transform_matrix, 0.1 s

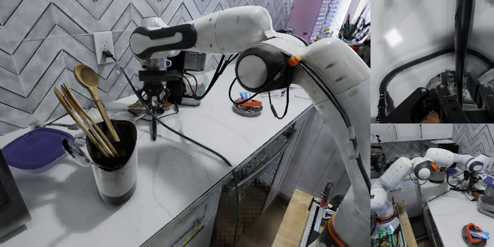R 729 -93 28, -11 9 -99, 65 76 0, 32. Camera 152 508 483, 48 -70 -53, -80 -60 6
matrix: -0.749 0.652 -0.115 0.729 0.646 0.758 0.092 -0.093 0.147 -0.005 -0.989 0.028; gripper: 0.032

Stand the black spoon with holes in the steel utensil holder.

matrix: -0.750 0.652 -0.110 0.732 0.646 0.758 0.087 -0.092 0.140 -0.006 -0.990 0.023; gripper: 0.000
